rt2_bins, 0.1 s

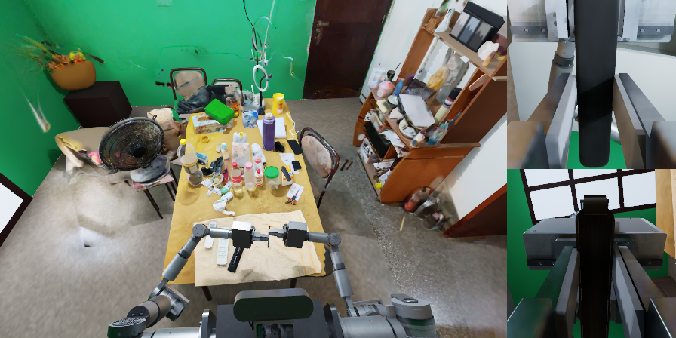R 451 -51 210, 15 99 5, -13 7 -99, 16. L 423 -26 215, -15 -99 -4, 13 -6 99, 18. Camera -63 36 1266, 66 -2 -75, -5 -100 -2

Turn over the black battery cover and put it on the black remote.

0 128 128 128 128 128 128 222 128 128 128 128 128 128 224
